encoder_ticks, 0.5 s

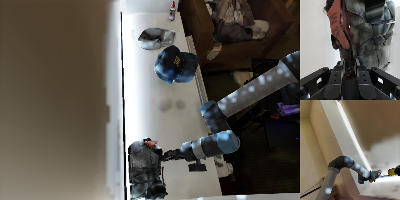R joints -156 -39 83 -183 -100 -82, 747 433 124, 75 14 -65, 64 13 76, 19. Camera 800 591 975, 3 -45 -89, -100 -8 0
273,1604,2998,-34,910,1120,19

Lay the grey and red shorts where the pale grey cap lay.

270,1566,3018,-22,913,1118,0
